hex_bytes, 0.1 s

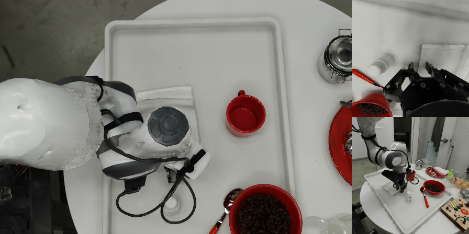R -11 1125 202, 0 100 0, -16 0 99, 42. Camera 1149, 0 96 26, 100 0 0

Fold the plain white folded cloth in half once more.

8027FC803800800800809
